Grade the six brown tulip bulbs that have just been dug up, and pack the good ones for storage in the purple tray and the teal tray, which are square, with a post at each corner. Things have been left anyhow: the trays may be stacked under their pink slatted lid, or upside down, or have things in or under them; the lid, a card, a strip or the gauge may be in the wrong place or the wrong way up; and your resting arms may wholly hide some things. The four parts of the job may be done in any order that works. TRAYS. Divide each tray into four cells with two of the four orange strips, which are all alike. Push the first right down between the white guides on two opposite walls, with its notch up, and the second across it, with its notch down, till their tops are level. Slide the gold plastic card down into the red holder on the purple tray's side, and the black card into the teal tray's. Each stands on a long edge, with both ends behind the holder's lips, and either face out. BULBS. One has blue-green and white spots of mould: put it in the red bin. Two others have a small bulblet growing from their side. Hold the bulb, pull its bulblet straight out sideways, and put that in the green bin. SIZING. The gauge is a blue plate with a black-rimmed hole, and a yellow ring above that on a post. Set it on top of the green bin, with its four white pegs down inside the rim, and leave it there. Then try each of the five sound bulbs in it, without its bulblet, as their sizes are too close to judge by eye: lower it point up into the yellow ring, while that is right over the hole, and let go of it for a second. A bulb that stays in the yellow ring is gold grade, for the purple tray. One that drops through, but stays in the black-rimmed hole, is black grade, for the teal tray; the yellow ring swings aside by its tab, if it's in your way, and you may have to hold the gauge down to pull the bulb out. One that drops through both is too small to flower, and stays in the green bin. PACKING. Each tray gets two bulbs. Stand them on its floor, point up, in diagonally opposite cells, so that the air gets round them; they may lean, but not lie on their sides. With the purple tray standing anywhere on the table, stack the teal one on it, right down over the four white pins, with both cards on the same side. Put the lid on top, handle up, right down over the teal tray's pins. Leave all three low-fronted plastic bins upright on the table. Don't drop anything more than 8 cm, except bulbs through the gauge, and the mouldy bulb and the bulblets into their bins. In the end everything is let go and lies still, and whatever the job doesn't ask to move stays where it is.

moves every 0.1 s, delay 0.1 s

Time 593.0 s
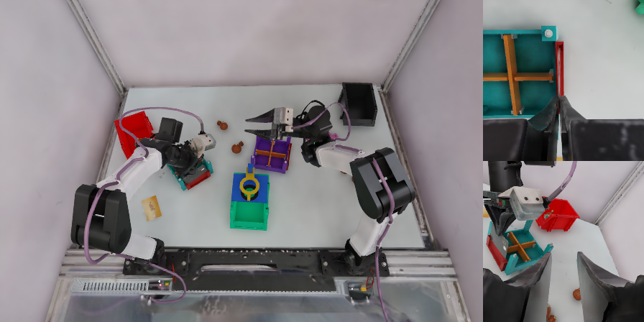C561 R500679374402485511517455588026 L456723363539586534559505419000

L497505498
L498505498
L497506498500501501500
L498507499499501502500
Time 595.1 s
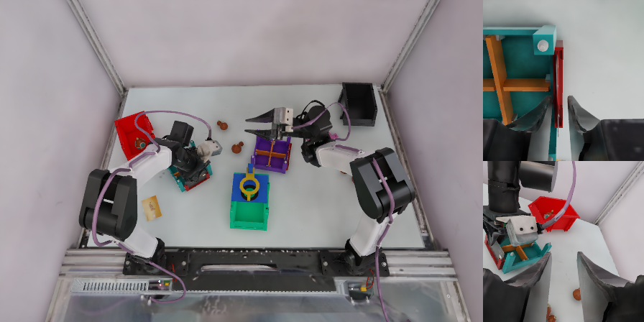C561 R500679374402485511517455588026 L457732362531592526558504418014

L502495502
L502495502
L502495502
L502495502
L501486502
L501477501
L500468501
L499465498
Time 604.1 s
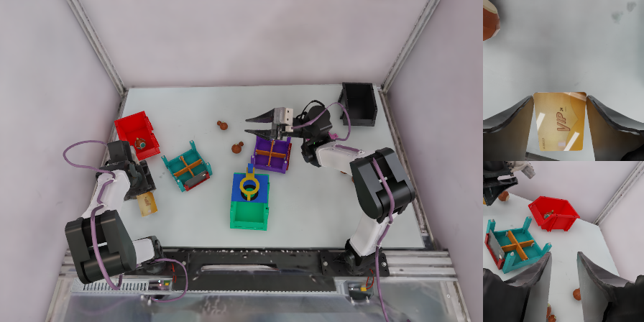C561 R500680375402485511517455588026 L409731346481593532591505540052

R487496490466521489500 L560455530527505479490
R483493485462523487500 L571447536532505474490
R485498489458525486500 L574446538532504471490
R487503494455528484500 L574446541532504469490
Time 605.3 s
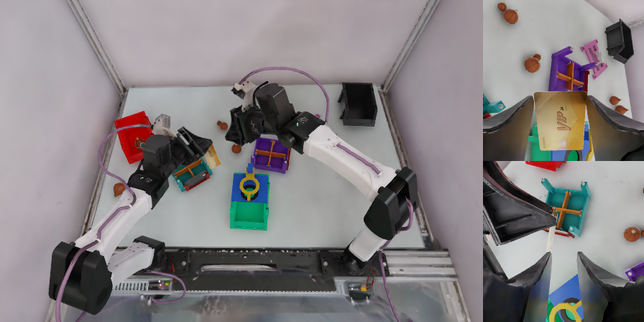C561 R487676366428552547566528570026 L466693373537533587572431496052

R498501500497502500500 L504473512513496489490
R496497501 L499483507509497493490
R495495502 L499493504505498495490
R495493502 L500498502503499497490
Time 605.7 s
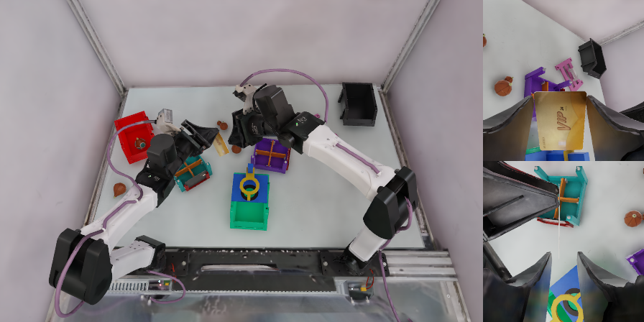C561 R489679366432557546569530566026 L470686377538520590566426489052

R496493501 L500500501502499498490
R496495500
R497497499
R498498499
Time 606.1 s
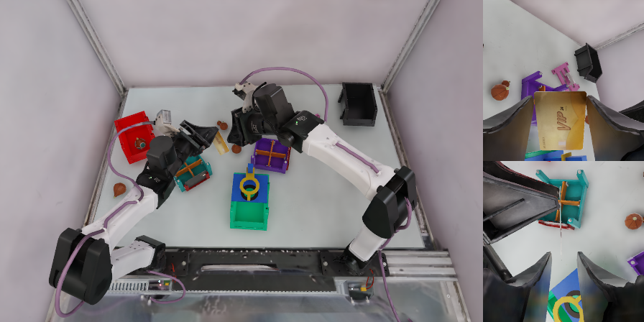C561 R488678366431556546569531566026 L469685377537516592564424487052

R498498500 L501503500
R499499501 L501503500
R499499501 L500503500
L500502500
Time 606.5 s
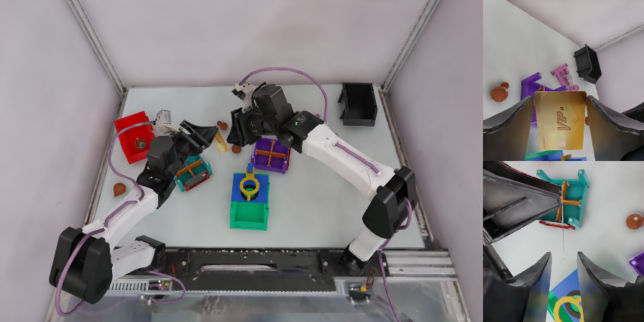C561 R488678366431556546569531566026 L469685378537515592564424487052

hold
hold
hold
hold
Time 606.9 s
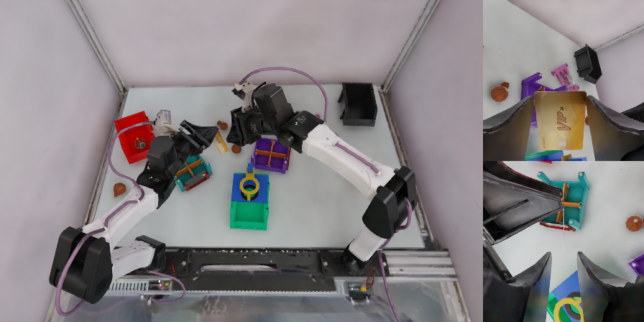C561 R487677366431555547569531566026 L469685378537515592564424487052

hold
R495507501
R491513502501500500500
R488516503
R489519503
R492520503
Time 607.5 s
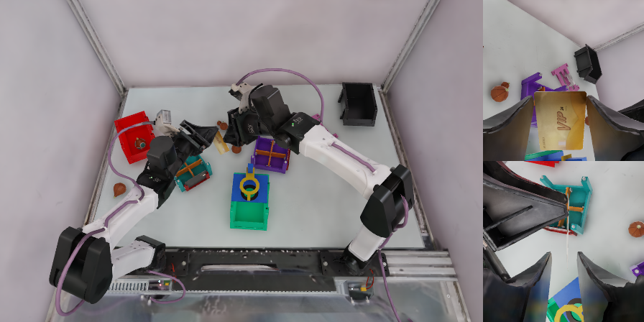C561 R484678367429553547567530568026 L469685378537515592564424487052

R494519503
R495517502
R496516501
R496516500
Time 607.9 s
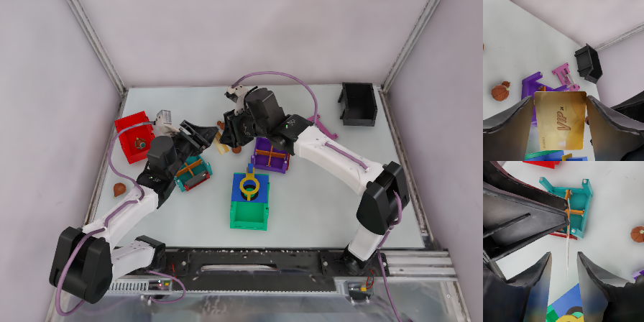C561 R482681368429553547567530568026 L469685378537516592564424487052

R497518500
R498516500
R500515499
R501512499
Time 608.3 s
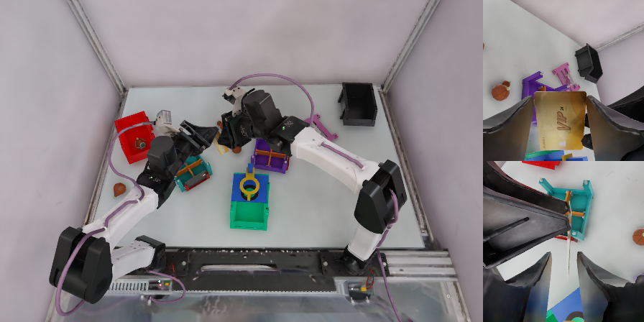C561 R480683368429552547567530568026 L469685378537516592564424488052

R502511499
R502511498
R502511498
R502510498
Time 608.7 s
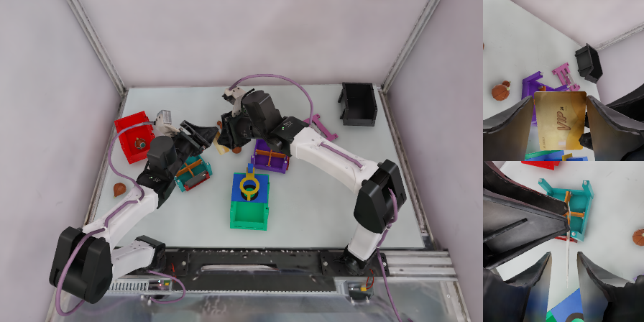C561 R480684368429553547567530568026 L469685378537516592564424488052

R501506499
R501503500
hold
hold
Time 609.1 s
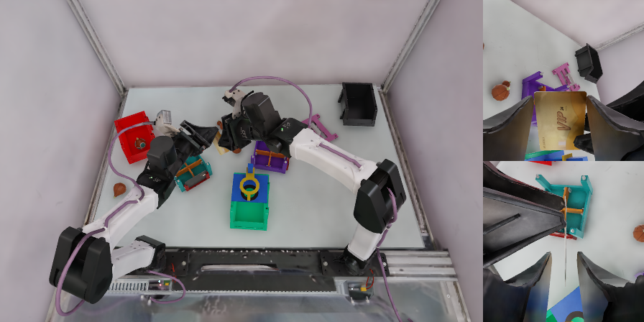C561 R481685368430554547568530567026 L469685378537516592564424488052

hold
R500501499500500500474
R501501500500500500474
R500501500500500500484
hold
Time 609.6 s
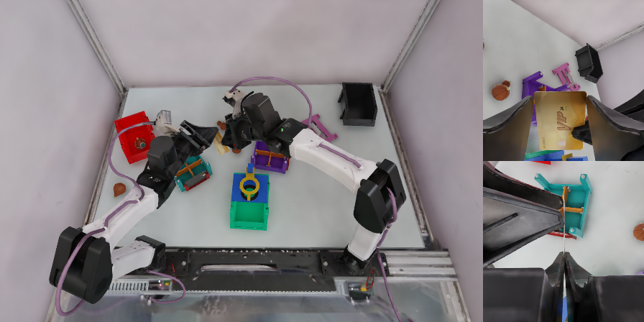C561 R481686368430554547569531566000 L469685378537516592564424488052

hold
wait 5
L500499500500500499516
L500499500500500499516
L500499500500500500515
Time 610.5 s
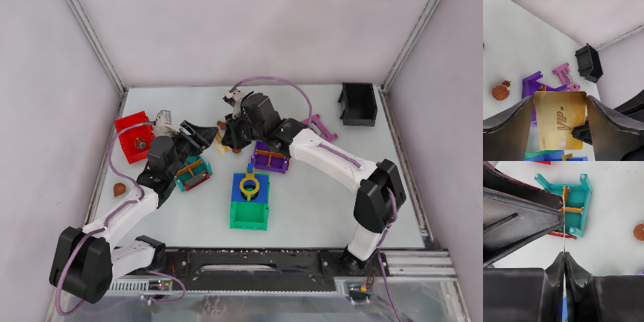C561 R481686368430554547569531566000 L469685378537516592564424488052

hold
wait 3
L493496493
L486492485
L474493476500501503500
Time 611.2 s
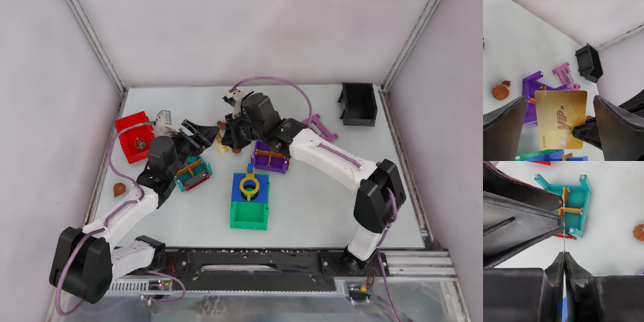C561 R481686368431554547569530566000 L469685377537516592564424488067

L464496470499502506500
R523509506497510494500 L454517469495504516500
R546519512493521489500 L451538470490507525500
R568528517489531484500 L448557472486510533500
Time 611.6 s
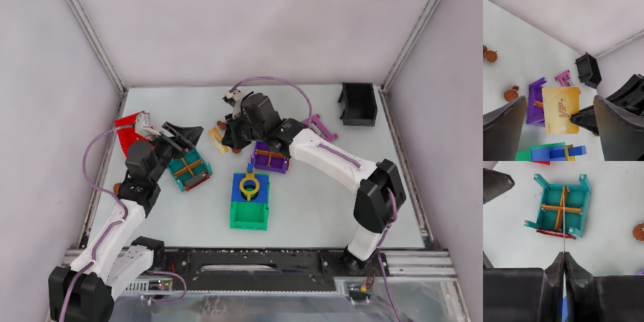C561 R482687368432556548570530565001 L456678371532513594568427487067

R583528519487538482500 L447565472485512537500
R590521521488542482500 L447563471486515539500
R591517519488544482500 L448556471488517540500
R589518516488543482500 L447550472489518540500
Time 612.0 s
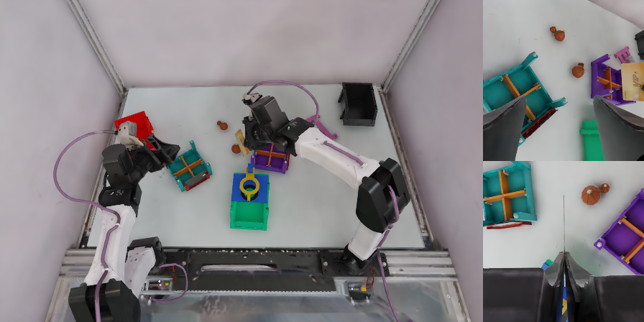C561 R500699375459571557590521538000 L435694365524537590587452496067

R589520513488542481500 L446547474490518540500
R582519512489539482500 L445546475491518540500
R574519511490536483500 L444545476491518540500
R558522509491529486500 L442543478492518540500
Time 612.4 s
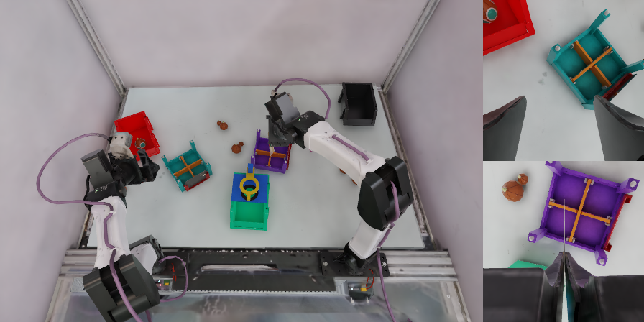C561 R522706381493581558600507503000 L416708359514556582599486494067

R547523506493524488500 L440541479492517540500
R534527503496517492500 L437542480492516541500
R524531501498513494500 L436545479491514541495
R518525499499510496500 L455535484493512531495
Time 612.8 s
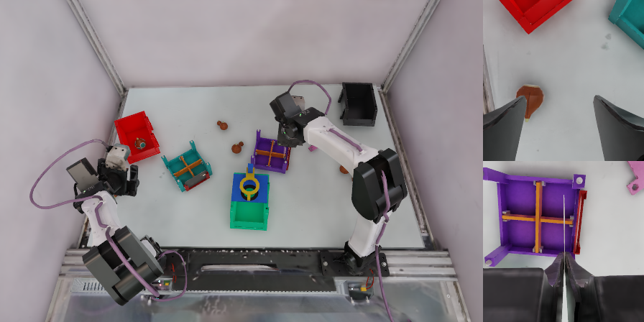C561 R533714384511585552599497485001 L397720353500565576596520483067

R513515501500508497500 L474521491496509520500
R511503504501507498500 L490506498499507512500
R510498504502506498500 L496502500500505506500
R511498502501506498500 L500504498499503503500
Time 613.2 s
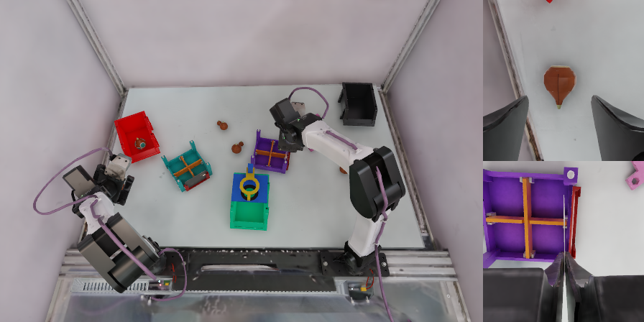C561 R534720383513585551598495483001 L389726351492568573589537475063

R511498502501506498500 L502505497
R511499501500505498500 L503505497
R508499500500504498500 L503505497
R505499498 L502504497
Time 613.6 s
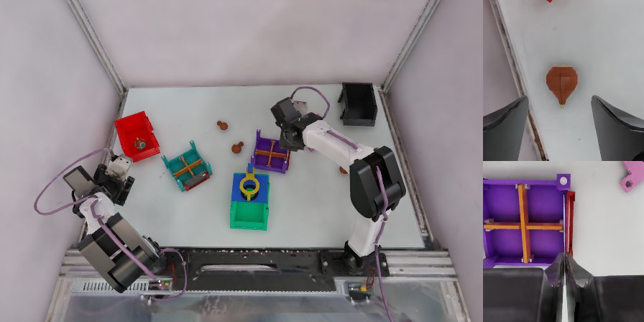C561 R536719384516584551598495479001 L389726351492568573587540472063

R502500497 L501502499
R501500497
R500500498
hold
